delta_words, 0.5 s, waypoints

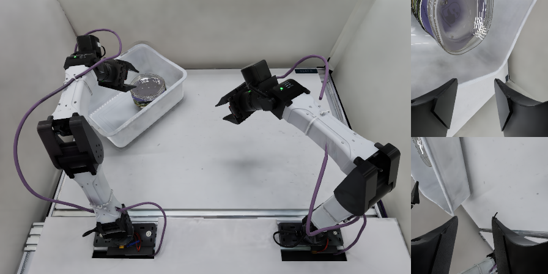R 45 610 462, -42 76 49, 49 65 -58, 40. L -281 635 633, 18 77 62, 24 -64 73, 49. Camera 856, -2 86 51, 100 2 0

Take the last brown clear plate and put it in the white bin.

R right 0 tipaway 0 open 1 L down 2 near 1 tipaway 0 open 1
